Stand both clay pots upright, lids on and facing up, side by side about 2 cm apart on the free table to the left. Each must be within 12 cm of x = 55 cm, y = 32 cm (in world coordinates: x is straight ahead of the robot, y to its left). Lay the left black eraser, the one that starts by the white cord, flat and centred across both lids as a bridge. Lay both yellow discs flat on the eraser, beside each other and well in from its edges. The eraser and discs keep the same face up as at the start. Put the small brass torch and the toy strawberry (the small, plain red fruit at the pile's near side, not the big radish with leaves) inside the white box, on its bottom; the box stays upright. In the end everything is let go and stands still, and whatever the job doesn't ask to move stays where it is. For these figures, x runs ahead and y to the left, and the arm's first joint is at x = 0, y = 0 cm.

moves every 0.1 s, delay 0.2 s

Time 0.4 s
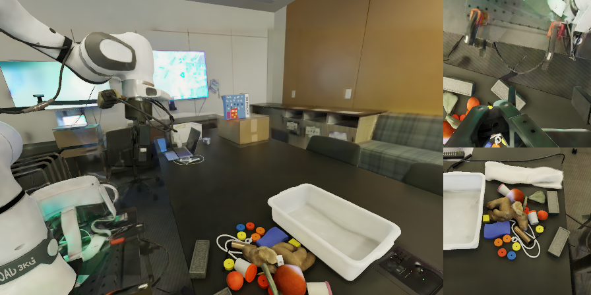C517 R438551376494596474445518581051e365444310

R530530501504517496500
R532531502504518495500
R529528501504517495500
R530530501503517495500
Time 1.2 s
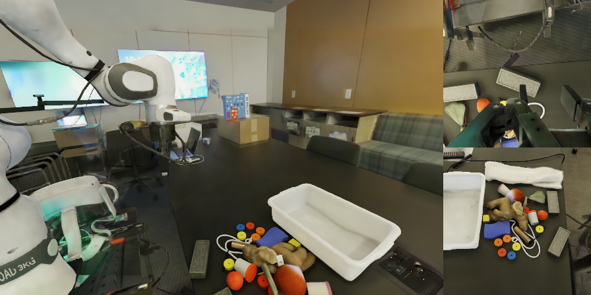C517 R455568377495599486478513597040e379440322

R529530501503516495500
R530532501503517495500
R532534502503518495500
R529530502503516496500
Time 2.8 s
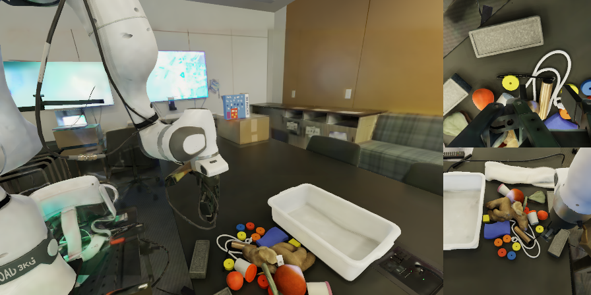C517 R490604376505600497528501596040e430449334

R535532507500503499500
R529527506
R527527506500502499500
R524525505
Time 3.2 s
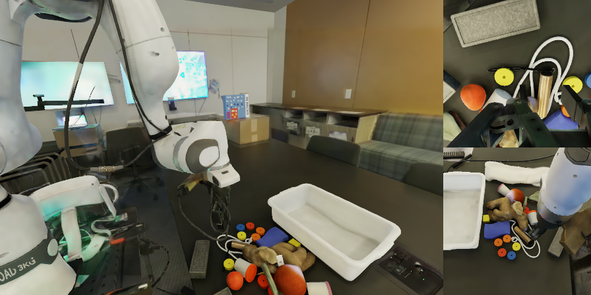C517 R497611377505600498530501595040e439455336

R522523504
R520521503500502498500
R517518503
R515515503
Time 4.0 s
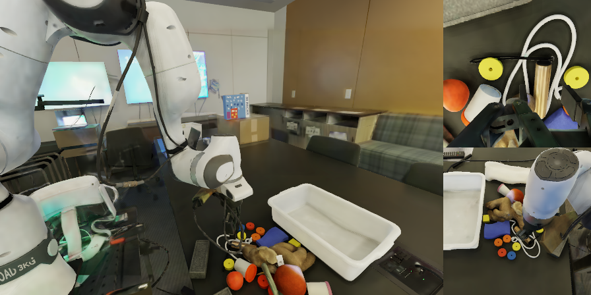C517 R506622378505600498533500595040e449465340

R507510501
R506508501
R505506501
R505503501
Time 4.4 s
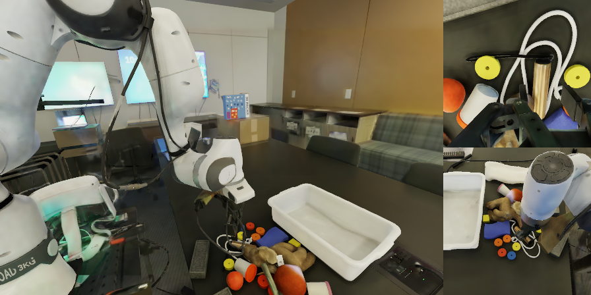C517 R507624378505600498533500595040e450466340

R505502501
R504501501
R502501500
hold
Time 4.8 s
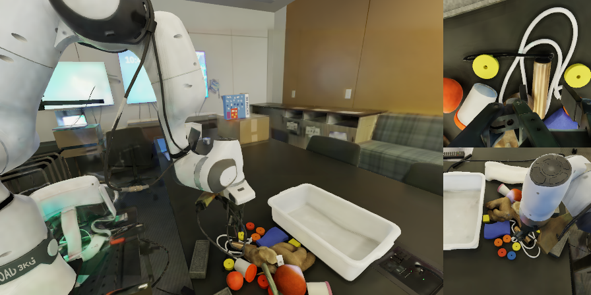C517 R508625378506600498533500594040e451467341

hold
hold
hold
hold
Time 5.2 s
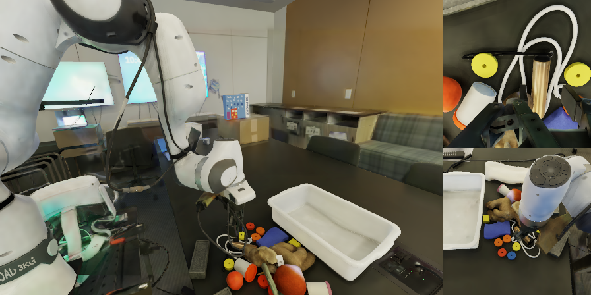C517 R508625378507600498533500594040e451468342

hold
R501509501
R502517502
R502522503
R502520503
R503518503
R504515502
R504513501
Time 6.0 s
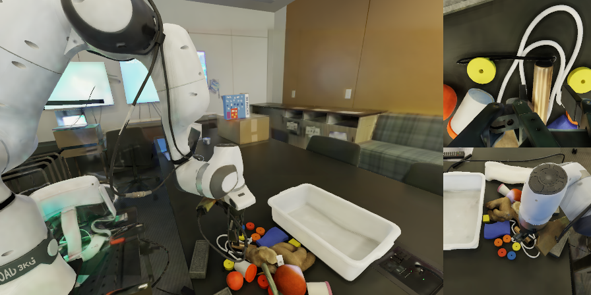C517 R508631378506600498533500594040e454472344

R503512501
R502510501
R502510501
R502510501
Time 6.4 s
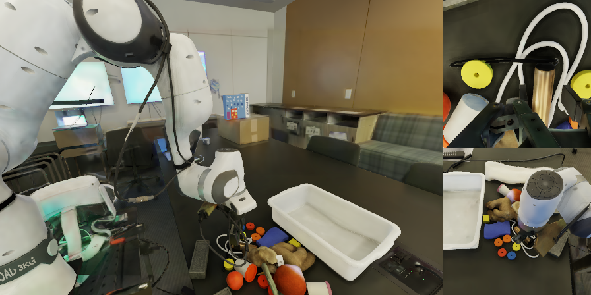C517 R509634378506600498533500594040e455475345

R502508501
R502506501
R501503500
hold
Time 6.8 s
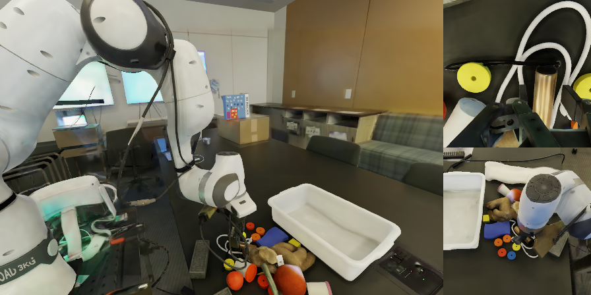C517 R509637379506600498533500594040e456476346

hold
hold
hold
R500500501500500500460
R500500500500500500460
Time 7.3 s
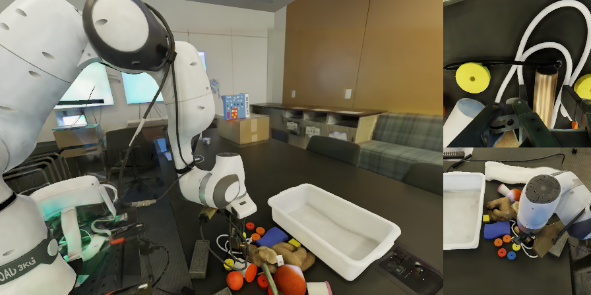C517 R509637379506600498533500594040e457477346

R500500500500500500463
R500500500500500500473
R500500500500500500479
R500500500500500500479
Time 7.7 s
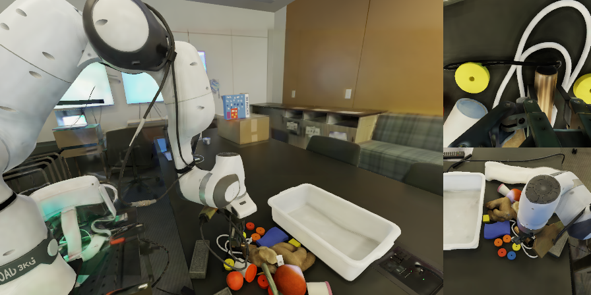C517 R509637379507600498533500594022e456477346

R500500500500500500479
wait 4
R503483503500499500490
R506465505500497500490
R522450510500491500490
R535438511499485500490
R547435510499482501490
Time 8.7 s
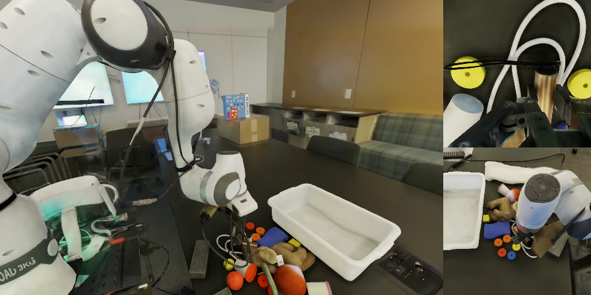C517 R512633381508600499531499595022e456475344

R553437509499480501490
R549451509499481502490
R543463509499483503490
R538473511500484504490
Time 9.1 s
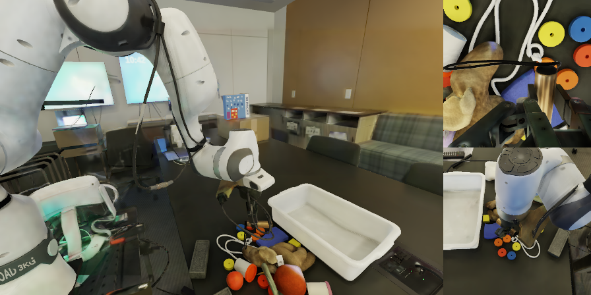C517 R526617385511599499515499599022e454470339

R526483509501488504490
R529490511501488504490
R533494512501488504490
R540494514501486504490
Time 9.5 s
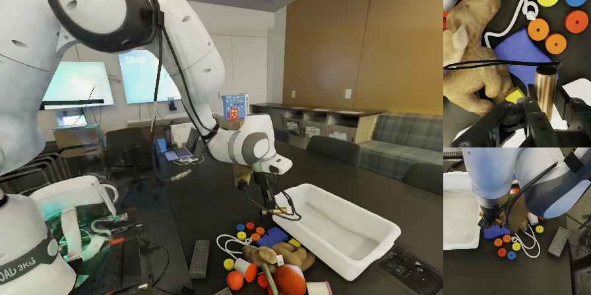C517 R539608387512599499500501600022e455471336

R533495512502489504490
R535498513502490504490
R537501513502489504490
R542502515502488504490
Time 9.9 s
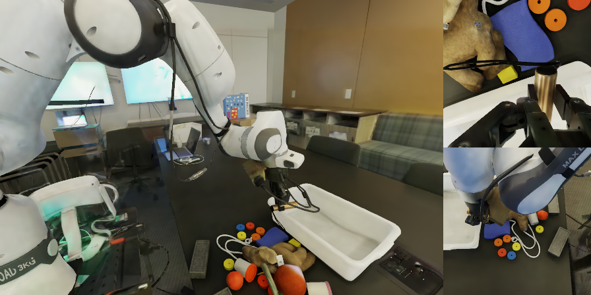C517 R550606390513599499490502599022e459477337

R534502513502491504490
R535508514502489504490
R537513515502487504490
R541518517502485504490
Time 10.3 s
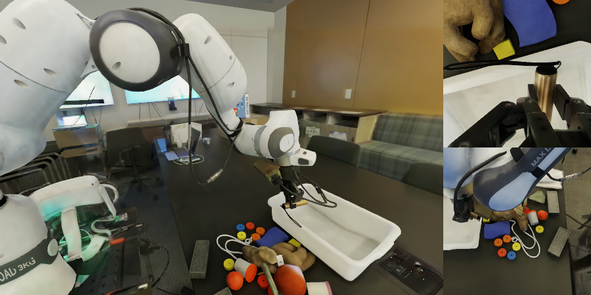C517 R561607392513599500480503598022e464486338

R532515514503488504490
R523525512503489504490
R516534509503490503490
R512540508502489503490
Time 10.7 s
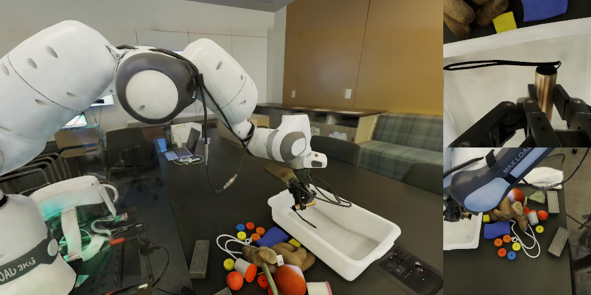C517 R570612395512599501469503595022e468498340

R509532507502491503490
R507529505502494502490
R505524503502497502490
R504520501502498502490
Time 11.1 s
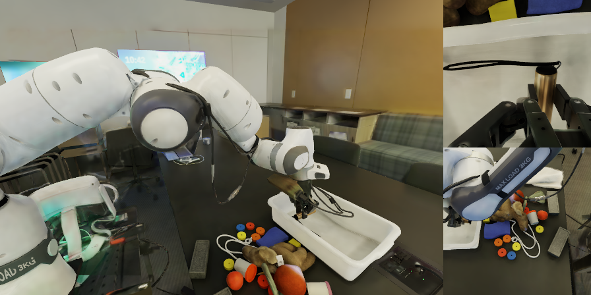C517 R572624397511599502462502592022e470508341

R504517500502498501490
R504514499
R504511500
R505507500
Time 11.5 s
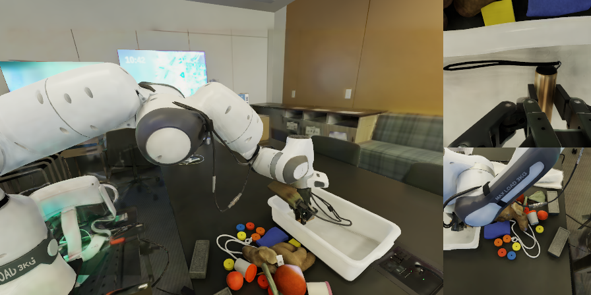C517 R572630397510600503462501592022e471514342

R505506500
R505505500
R504506500
R504505500
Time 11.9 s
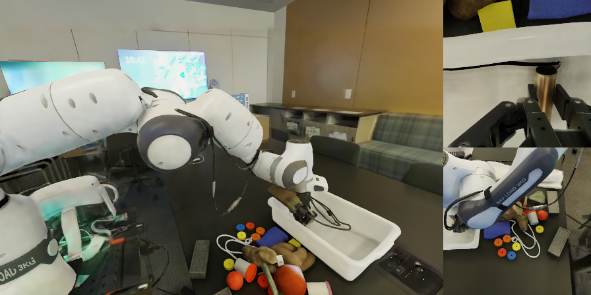C517 R571634397510600503462501592022e471517343

R504505500
R504502500
R504500499
R504500499
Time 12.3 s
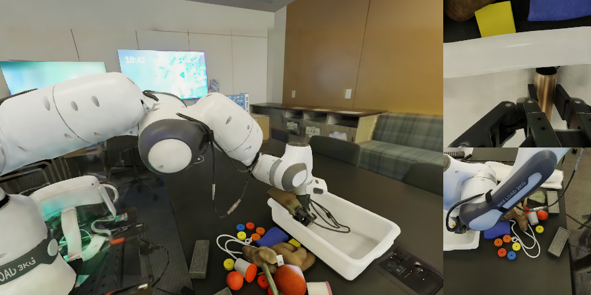C517 R571636397510599503461501592022e471518343

R504500499
R504500499
R504500499
R503500500
hold
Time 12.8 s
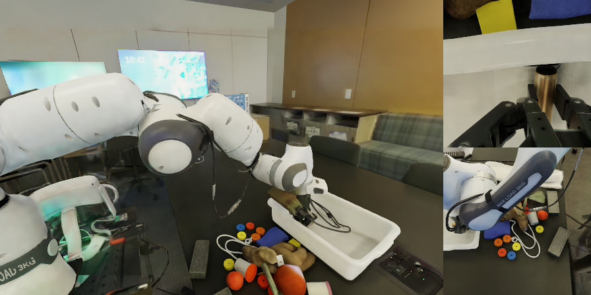C517 R572636396510599503461501592022e471519343

hold
hold
hold
hold
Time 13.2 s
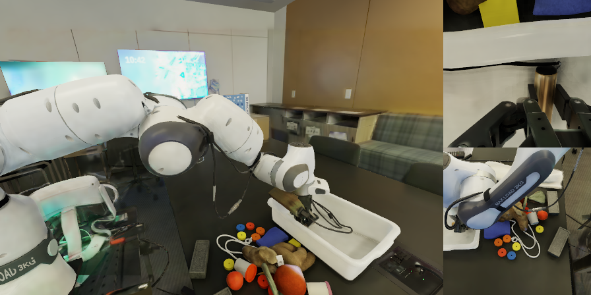C517 R573636396510599504460500592022e471520343

hold
R499500500500500501531
R499500500500500501531
R499500500500500501531
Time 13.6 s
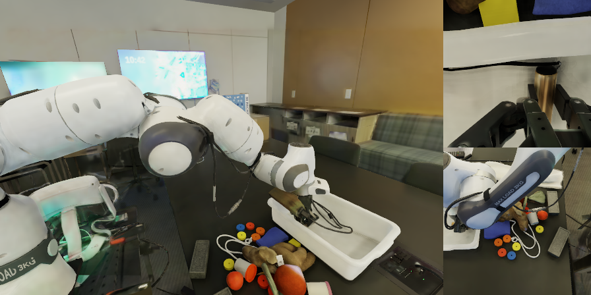C517 R573636397510599504460500592022e471520343

R499499500500500500521
R499499500500500500512
R499498500
R499498500
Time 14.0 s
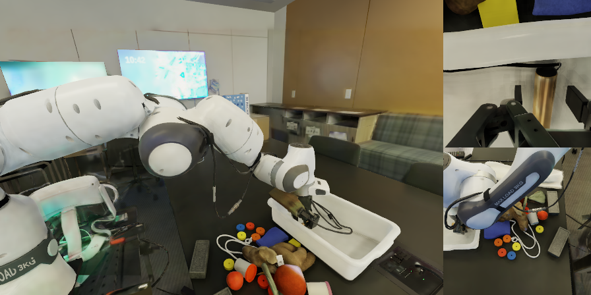C517 R573636397509599505460500592053e471520343

R499498500
R499498500
R499498500
R499498500
R499498500
hold
R495483498
R491468496
R484454490499499501500
R477444484
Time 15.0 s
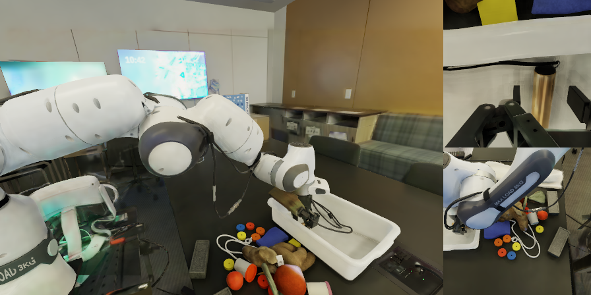C517 R573634397510599505459500591053e471516342

R466441475499499503500
R457440469500498504500
R450453464500498504514
R447465462500497504514
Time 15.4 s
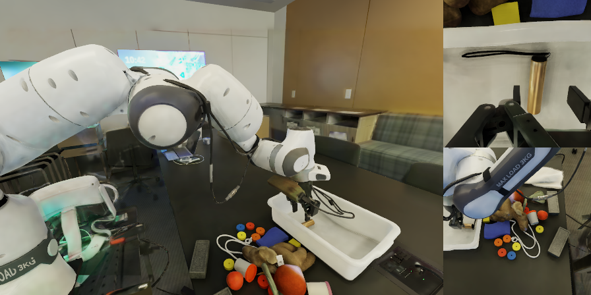C517 R569617394510599505457500590053e469501338

R446475463500496504511
R446484465500496503500
R447488466501496503500
R448490467501497502500
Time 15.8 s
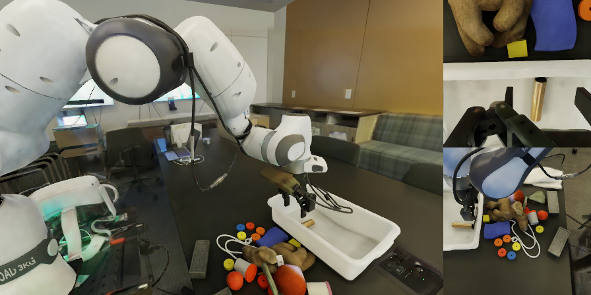C517 R557609384506600504455499589066e464484330

R450491467501497502500
R451492467501497501500
R453492468501497501500
R453493469501497501500
